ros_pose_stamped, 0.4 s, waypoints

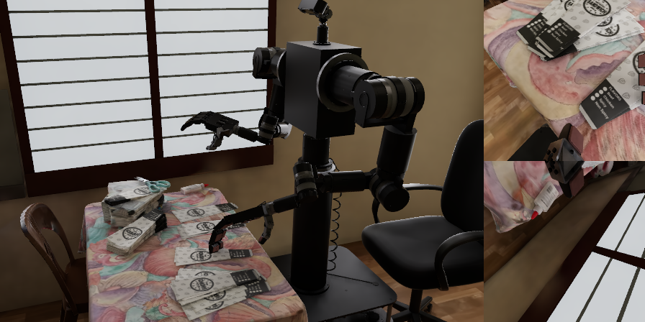R 353 -473 239, 93 1 -38, 1 -100 0, 117, tips -37 84 168, 68 210 227, 65 238 202, 65 258 170. L 371 213 42, -18 -59 -79, -91 -20 36, 117, tips -33 -92 163, 59 -215 209, 51 -243 185, 46 -261 153. Camera 947 1677 957, -32 -88 -34, -94 34 0
right_pose: {position: {x: 0.3526, y: -0.4726, z: 0.2386}, orientation: {x: -0.830, y: -0.001, z: -0.558, w: 0.003}}
right_gripper: {position: 0.1170}
right_thumb: {thumb_x: -0.0370, thumb_y: 0.0843, thumb_z: 0.1676}
right_index: {index_x: 0.0679, index_y: 0.2101, index_z: 0.2267}
right_middle: {middle_x: 0.0653, middle_y: 0.2382, middle_z: 0.2022}
right_ring: {ring_x: 0.0655, ring_y: 0.2575, ring_z: 0.1699}
left_pose: {position: {x: 0.3710, y: 0.2132, z: 0.0417}, orientation: {x: 0.768, y: -0.552, z: 0.105, w: 0.309}}
left_gripper: {position: 0.1172}
left_thumb: {thumb_x: -0.0329, thumb_y: -0.0919, thumb_z: 0.1635}
left_index: {index_x: 0.0586, index_y: -0.2148, index_z: 0.2085}
left_middle: {middle_x: 0.0513, middle_y: -0.2427, middle_z: 0.1847}
left_ring: {ring_x: 0.0460, ring_y: -0.2606, ring_z: 0.1528}

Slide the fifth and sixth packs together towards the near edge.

right_thumb: {thumb_x: -0.0373, thumb_y: 0.0845, thumb_z: 0.1669}
right_index: {index_x: 0.0678, index_y: 0.2101, index_z: 0.2267}
right_middle: {middle_x: 0.0649, middle_y: 0.2381, middle_z: 0.2022}
right_ring: {ring_x: 0.0648, ring_y: 0.2574, ring_z: 0.1699}
left_pose: {position: {x: 0.3533, y: 0.1979, z: 0.0410}, orientation: {x: 0.761, y: -0.560, z: 0.098, w: 0.313}}
left_gripper: {position: 0.1169}
left_thumb: {thumb_x: -0.0331, thumb_y: -0.0920, thumb_z: 0.1632}
left_index: {index_x: 0.0583, index_y: -0.2150, index_z: 0.2087}
left_middle: {middle_x: 0.0512, middle_y: -0.2428, middle_z: 0.1848}
